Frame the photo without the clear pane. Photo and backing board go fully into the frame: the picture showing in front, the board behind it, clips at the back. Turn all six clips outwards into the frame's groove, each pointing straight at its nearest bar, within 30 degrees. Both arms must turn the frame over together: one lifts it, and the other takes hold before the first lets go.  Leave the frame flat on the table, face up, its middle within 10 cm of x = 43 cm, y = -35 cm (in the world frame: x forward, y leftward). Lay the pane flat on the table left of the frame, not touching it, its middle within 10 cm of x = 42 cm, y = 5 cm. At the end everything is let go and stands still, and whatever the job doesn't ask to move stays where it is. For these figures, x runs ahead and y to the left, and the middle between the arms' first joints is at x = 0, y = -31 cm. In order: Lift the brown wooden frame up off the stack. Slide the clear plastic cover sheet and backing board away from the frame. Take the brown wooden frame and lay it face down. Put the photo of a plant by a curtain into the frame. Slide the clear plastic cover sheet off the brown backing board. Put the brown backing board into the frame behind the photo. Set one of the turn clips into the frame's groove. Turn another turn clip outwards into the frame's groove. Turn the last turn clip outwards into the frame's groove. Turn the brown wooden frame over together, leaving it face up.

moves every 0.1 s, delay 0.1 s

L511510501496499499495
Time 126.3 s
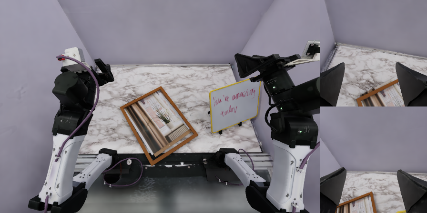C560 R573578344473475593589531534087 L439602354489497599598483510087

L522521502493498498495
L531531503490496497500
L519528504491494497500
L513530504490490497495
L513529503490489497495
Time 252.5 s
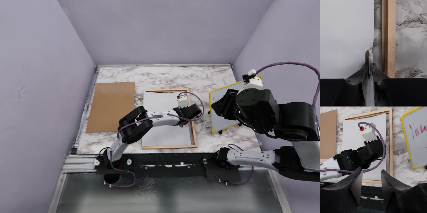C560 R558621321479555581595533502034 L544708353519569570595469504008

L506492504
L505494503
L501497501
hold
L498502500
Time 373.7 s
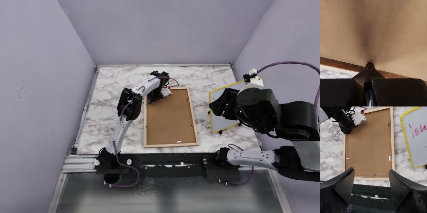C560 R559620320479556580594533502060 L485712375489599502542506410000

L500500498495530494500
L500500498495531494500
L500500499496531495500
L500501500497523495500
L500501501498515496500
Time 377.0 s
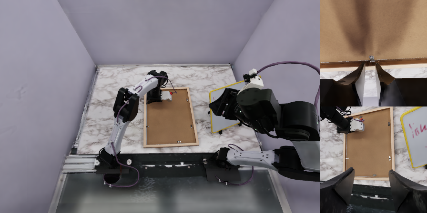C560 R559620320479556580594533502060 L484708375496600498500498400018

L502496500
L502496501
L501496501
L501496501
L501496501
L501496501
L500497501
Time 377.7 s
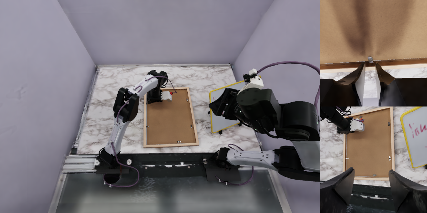C560 R559620320479556580594533502060 L484708375497600498500498400018

L500498500
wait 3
L499502499
L499502499
L499502499
L499502499
hold
hold
L498500499502492498500
L497499500504485496500
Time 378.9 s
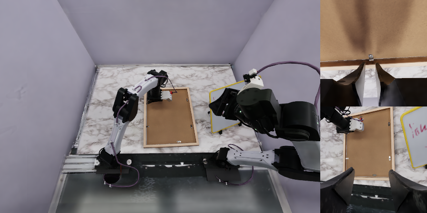C560 R559620320479556580594533502060 L484707375497600498500498400018

L497497501507478494505
L499494506509473492505
L500493508510470491506
L501495509511469490500
L501496508510469490505
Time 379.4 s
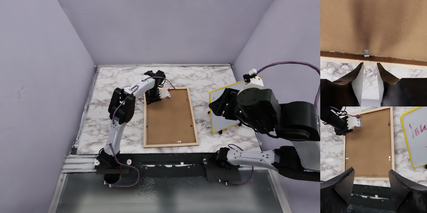C560 R559620320479556580594533502060 L482706373501600505526505403024

L502497507510469490500
L502495510511469489505
L502496510511469489500
L501495511511469489505
L501495513512468490500
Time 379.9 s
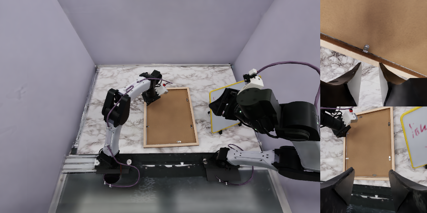C560 R559620320479556580594533502060 L481705372505599514553509416030

L501495513512468490505
L500495513512468491500
L499494514512468491500
L498494515513468491500
L497493515513468491505
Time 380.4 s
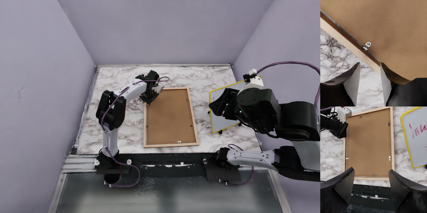C560 R559620320479556580594533502060 L481704372508597525578510438035

L497494515513468491505
L497493516513467492506
L497493517514467492500
L496493517514467492505
L496493516514467492500
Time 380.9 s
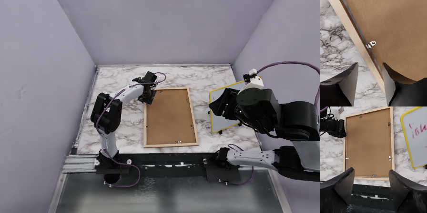C560 R559620320479556580594533502060 L479702371504593537596507471042

L497496516513471493505
L498500516512475493500
L498505516510478494500
L499505515509483496500
L500501515508487497500
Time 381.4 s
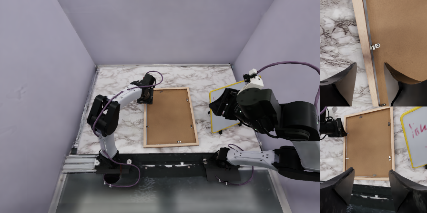C560 R559620320479556580594533502060 L478703372499590543600503495047

L500499515508491498500
L500498513507494499500
L500499512506495500500
L500498512505496500500
L500497511505496500500
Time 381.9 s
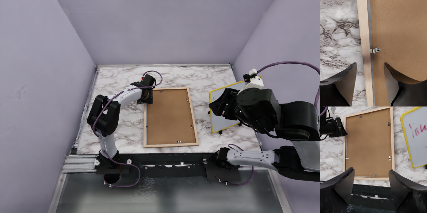C560 R559620320479556580594533502060 L478704374497588547600501503047

L500498508503498500500
L501499505
L501500503
hold
hold
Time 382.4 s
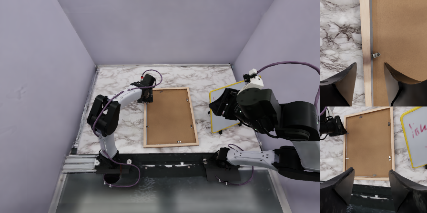C560 R559620320479556580594533502060 L478703375496587549600501505047

hold
L500507504
L499511507
L499515508
L498517508499501499500
L497515507
L498514505
L499515502
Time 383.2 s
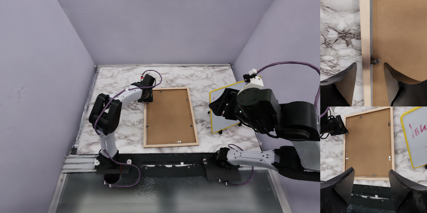C560 R559620320479556580594533502060 L477705378496586551600500507047

L500518499497503500500
L499521497496503500500
L498520495496503501500
L498517494496502501500
L497516493496502501500
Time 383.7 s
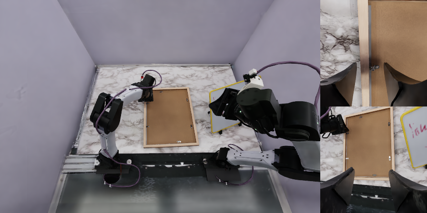C560 R559620320479556580594533502060 L478707380497585552600500507047

L497515492495502501500
L496515492495502501500
L496516492495502501500
L496515492495502501500
L497511493496502500500
L499504497
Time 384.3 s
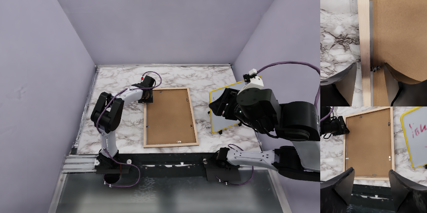C560 R559620320479556580594533502060 L477710379497587550600501506047

L500501498
L500501498
L500501498
L500501498
L500501498
L500500498
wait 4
L500500498500500501460
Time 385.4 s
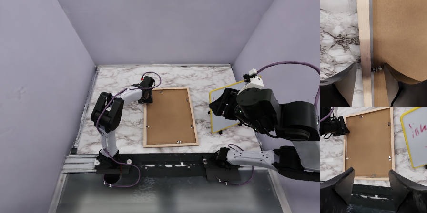C560 R559620320479556580594533502060 L477711379498587549600500505047

L500500498500500501460
L499500498500500501463
L497501498499500502471
L497501498499500502471
L497501498499500502471
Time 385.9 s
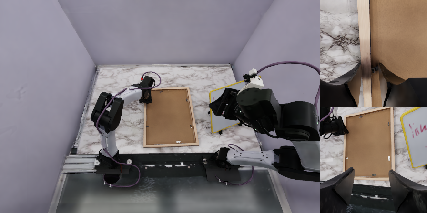C560 R559620320479556580594533502060 L478710379498587549600499505029

L497501498
L497501498
L497501498
L497501498
L497501498
L497501498
L497501498
L497501498
L497501499
L498501499
hold
hold
L498500500
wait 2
R493509510501493498500 L499500500500500500514
R486518520502487496500 L499500500500500500514
R482521523502484495500 L499500500500500500513
R473518524504477496493 L504501499
R465514526506472497493 L506500499500501497500
R467513524506474498494 L506500500500501497500
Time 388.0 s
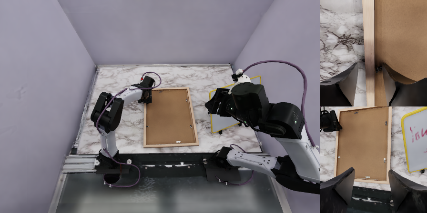C560 R556630328475560576596525512054 L476710379495587550600503505042

R468513527507474497495 L505500499499500497500
R465513528508472497500 L504499499
R469513526507475497500 L504498499
R469516528507475497500 L505496499
R468516530508474497500 L504494500
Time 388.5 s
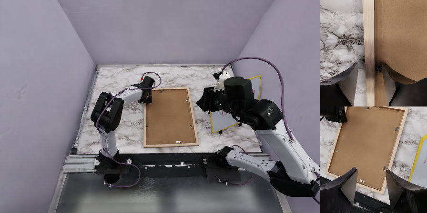C560 R549638336462560571592519533050 L476710379495587550600503505042

R472513527507477498500 L505494500
R472514528508476497492 L504487501
R471515529508475497492 L504481501
R474514526508477498494 L504479501
R473518528507476497500 L503470493502500495500
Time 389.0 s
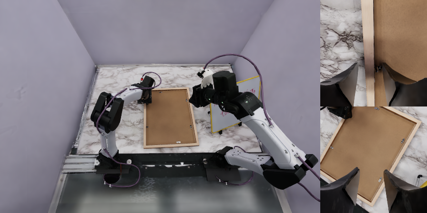C560 R541648347449562560581511557042 L475710377495589546600504505042

R473519529508475497500 L501461486504500492500
R475515526507478498500 L501458485506500491500
R475517527507477498493 L505461488509499485486
R474517528508476497493 L511470494511499481486
R477512525508478498494 L512480498510498480489
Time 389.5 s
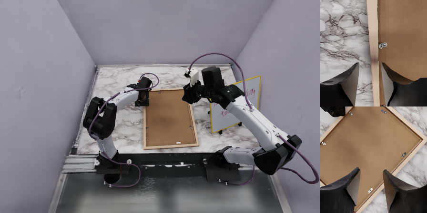C560 R533658356441565548567505575036 L473704365500591541600499503028

R476512528508477498495 L514481502511497478489
R474507531510475499500 L518478506513497475490
R476500530510478501500 L519475510514497476492
R475505531509477501500 L520473509515497475490
R475508529509476500500 L521473510515497474490
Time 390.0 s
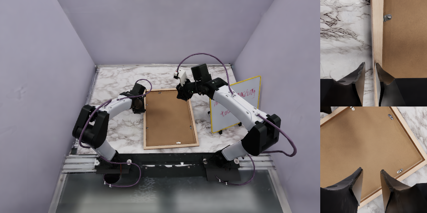C560 R527668364437568537550499587032 L472707356512591539599485505017

R477505527508478500500 L519474510514497475493
R477510527507477499492 L518479510514497476491
R477513526506476498492 L519484513515497476492
R480510522505478499494 L519486514514498479500
R500500500500500500500 L500500500500500500500
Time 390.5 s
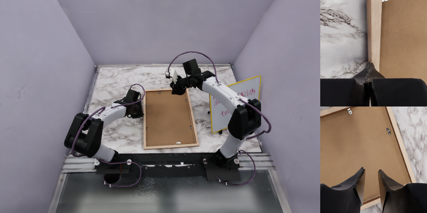C560 R519675376433570526528491596025 L473708349526588540594468508000

R500500500500500500500 L500500500500500500500
R502493498 L501493505
R497488505503500503500 L503489514505500499500
R497488504502500503500 L506487519508500498500
R496489504502499503500 L507486522509500497500
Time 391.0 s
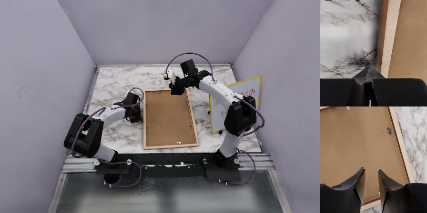C560 R520678377435572524526491596024 L471712342525592531595470511000

R496489504502499503500 L508486523510500497500
R496489504502499503500 L507486524510499497500
R496490503502499503500 L508486523510499497500
R497494501 L507486522509499497500
R498497499 L506489517507500498500
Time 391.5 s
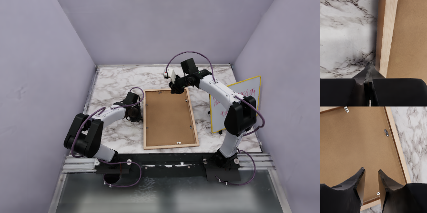C560 R519676378434571525526489596024 L472711344526590534595469510000

R498497499 L503493510504499499500
R498497499 L501497504
R499498500
R499498500
hold
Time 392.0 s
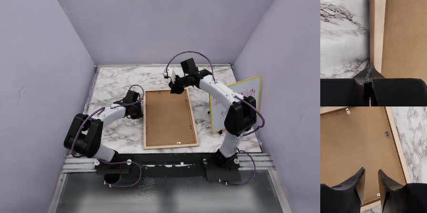C560 R518676377433570525525490596024 L473709348527588539594468508000

hold
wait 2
R494508508501495499495 L497496498
R486517516501489498495 L494492498
R479526523502484497495 L494482500
R477538523500481495500 L496471502
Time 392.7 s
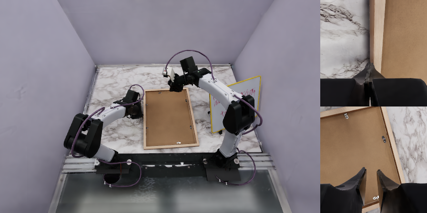C560 R514675383430567524519485597020 L473708348526588539594468509000

R480545517499480494500 L498465505502500498500
R480543514499479494500 L500465505503500497500
R479539513500478494500 L501479502503500496500
R478538512499477494500 L504489501504500495500
R482542508498481494500 L507496502505500494500
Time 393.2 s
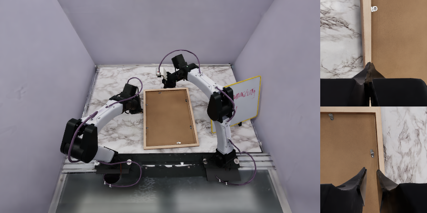C560 R506687396429569513498480598019 L473697353528585545593465508000

R487545501496485494500 L509498504507499492500
R494540490493489495500 L508500501505499493500
R495535489493492496500 L508502500505500493500
R494530490494494497500 L509502501505500493500
R494528492495496498500 L509502501505500493500
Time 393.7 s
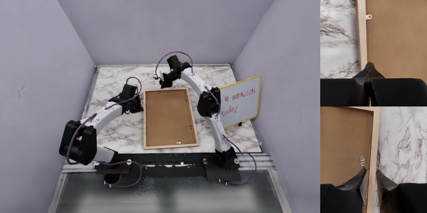C560 R503696400430571506488480597019 L474695355530581551592461508000

R495526491495497497500 L508502499503500494500
R496522489495497497500 L509504500504501493500
R496518490496497498500 L510506500505501493500
R496517490496497498500 L510508498505501493500
R496516490496497498500 L509508497504501495500
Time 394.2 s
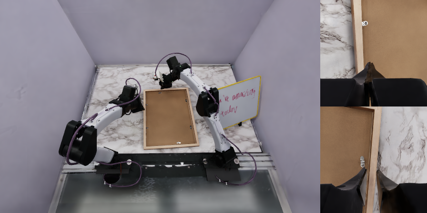C560 R502699400430571505487481597019 L476697357533576556589456507000

R496516490496497498500 L508508497503502495500
R496515490496497498500 L506509497502502496500
R498511492497498498500 L504512496501502497500
R500504494 L504511495499502498500
R501498498 L503511494499502498500
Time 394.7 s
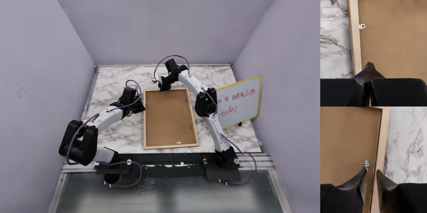C560 R501703398432573500484484597019 L477697358535573559588453505000

R502497500 L503511493498502498500
R502497500 L503511493498502498500
R501496501 L503512492497502498500
R501496501 L503512491497502499500
R501496501 L502511492497501499500
